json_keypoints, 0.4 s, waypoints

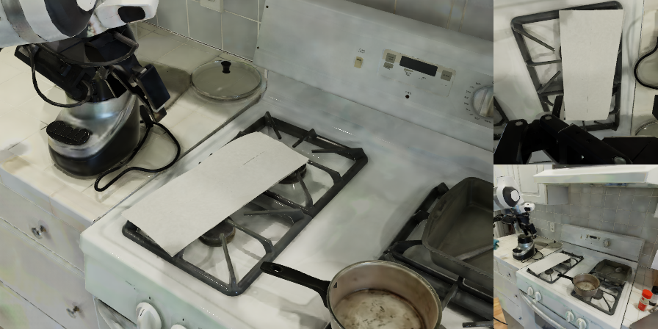R 386 323 279, 29 4 -96, -17 99 -1, 85. Camera 66 -388 804, 45 62 -64, 81 -58 0
{"arm": {"points": [350.9, 318.1, 393.4, 395.1, 271.3, 279.2, 376.9, 375.2, 278.3]}}

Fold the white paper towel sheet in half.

{"arm": {"points": [348.0, 317.9, 393.2, 389.0, 271.1, 277.9, 372.1, 375.0, 277.8]}}
